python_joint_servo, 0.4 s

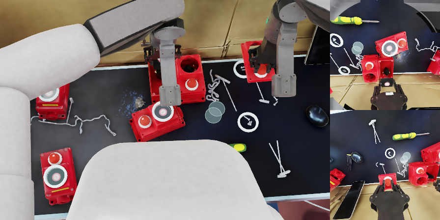R joints 103 41 -126 -79 -10 -47 55, 462 -249 123, -1 0 -100, 12 99 0, 21. L joints -88 4 111 -59 16 -28 -62, 520 -12 93, 21 1 -98, -3 100 1, 45. Camera 8 20 991, 39 -3 -92, -7 -100 0
right.servo_j([1.805, 0.721, -2.205, -1.380, -0.166, -0.828, 0.963])
right.gripper.move(0.021)
left.servo_j([-1.531, 0.067, 1.932, -1.037, 0.271, -0.481, -1.088])
left.gripper.move(0.045)

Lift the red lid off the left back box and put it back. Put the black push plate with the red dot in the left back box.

right.servo_j([1.809, 0.721, -2.207, -1.380, -0.166, -0.829, 0.962])
right.gripper.move(0.007)
left.servo_j([-1.509, 0.059, 1.947, -1.020, 0.288, -0.474, -1.062])
left.gripper.move(0.034)
